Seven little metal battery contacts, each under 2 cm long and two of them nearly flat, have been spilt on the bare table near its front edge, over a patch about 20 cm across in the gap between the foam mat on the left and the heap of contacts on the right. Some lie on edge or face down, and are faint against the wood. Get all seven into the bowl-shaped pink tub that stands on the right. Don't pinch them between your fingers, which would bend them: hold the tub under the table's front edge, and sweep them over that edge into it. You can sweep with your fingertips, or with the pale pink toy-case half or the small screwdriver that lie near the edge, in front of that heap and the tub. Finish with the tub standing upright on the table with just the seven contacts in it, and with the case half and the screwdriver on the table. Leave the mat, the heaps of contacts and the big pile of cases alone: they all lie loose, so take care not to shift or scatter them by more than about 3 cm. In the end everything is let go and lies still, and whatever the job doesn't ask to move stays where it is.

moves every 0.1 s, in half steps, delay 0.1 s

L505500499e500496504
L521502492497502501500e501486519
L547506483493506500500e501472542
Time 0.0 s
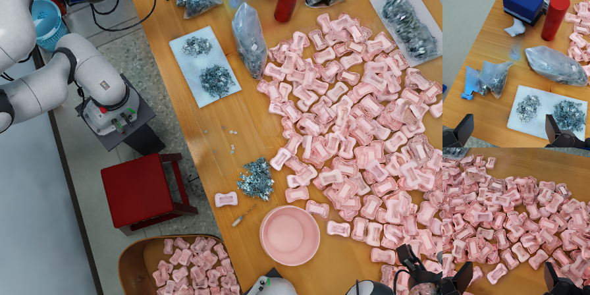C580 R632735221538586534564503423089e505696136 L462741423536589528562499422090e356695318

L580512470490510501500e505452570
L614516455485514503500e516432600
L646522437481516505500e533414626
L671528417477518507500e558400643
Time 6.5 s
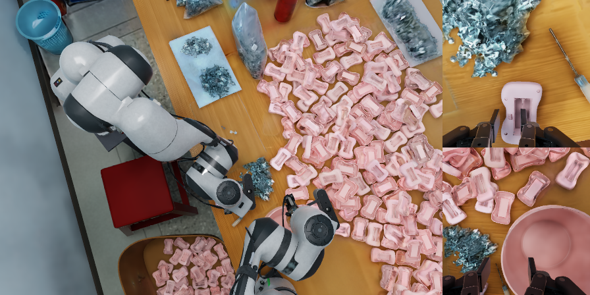C580 R560791250503600509537507407051e512689139 L507832265499600501513502401030e439687319

R468530523498508511500 L499504502497504498500
R477514519500506507500
R484502516501506505500
R489496515502506504500
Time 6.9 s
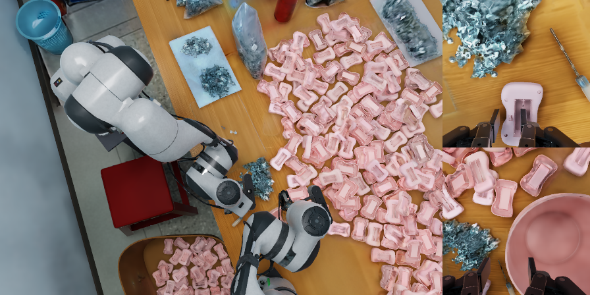C580 R556797251499600506535506407051e516683145 L507833265500600501513501401030e439687318

R490496513503504502500 L496502502
R491496511 L495502504
R494496510 L495502504
R496498507 L494502506
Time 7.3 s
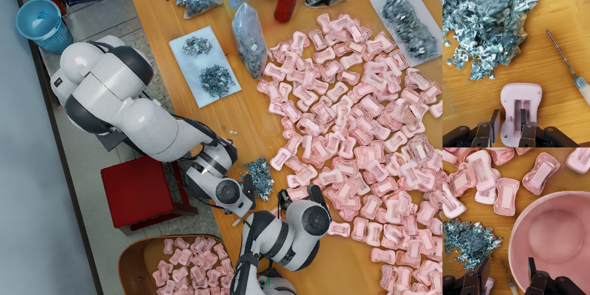C580 R556797252498600507534507406051e516682145 L507833264501600500511500401030e440687318

R498500503 L493502505
L493502505
L493502505
L493502505
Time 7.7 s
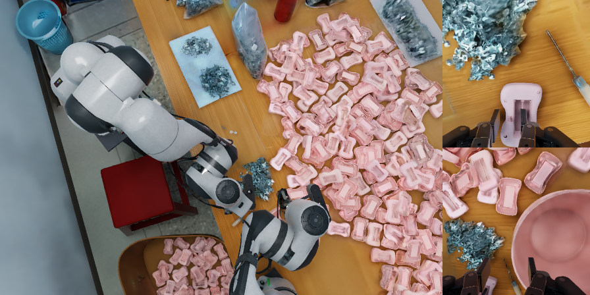C580 R555796253498600508534508406051e516682145 L508833264501600500511500401030e440687319

R501516498 L493502505499500502486
R500532500 L493504505499500502487
R501550498 L493506505501500503487
R501562494 L492508509
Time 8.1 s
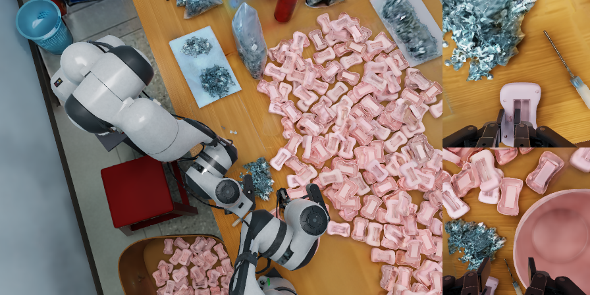C580 R555798254498600509533509406051e517682147 L507833264501600500511500401016e440687319

R502570492 L498504503
R502570492 L498504503
R504564493 L498504503
R504556493e520476565 L498504503
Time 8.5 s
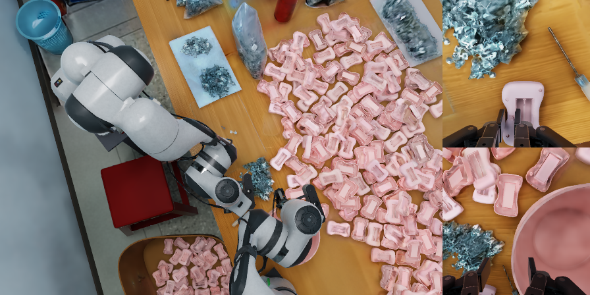C580 R554806254498600509532509406051e520678154 L507833265500600500511500401016e440687319

R506538494e508486546 L498504503500502500485
R508522493 L498504503500502500485
R509510496 L498504503502500501486
R508502498 L498504503501500503488
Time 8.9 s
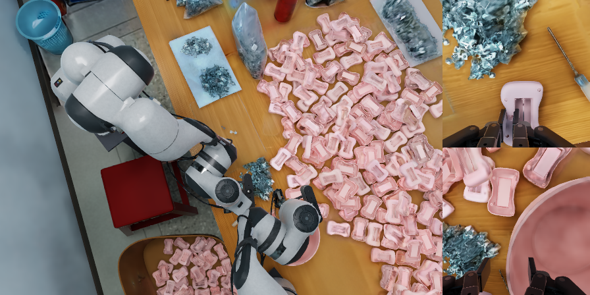C580 R554812253497600507531508405051e523675160 L507833265500600500511500401012e440687319

R507500500 L498504503501500503489
R505500499 L498504503502500501489
R507500500 L498504503
R505500499 L498504503
